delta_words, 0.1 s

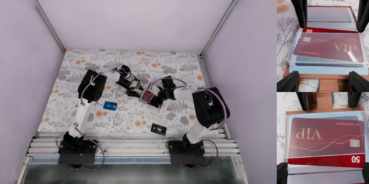R 127 827 425, -51 82 25, 42 -1 91, 87. L 48 836 468, 84 46 -30, -34 0 -94, 59. Camera 850, 4 87 49, 100 -4 0

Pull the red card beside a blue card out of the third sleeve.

R right 3 up 2 near 2 tipaway 0 close 2 L down 6 near 2 tipnear 1 tipleft 1 close 1
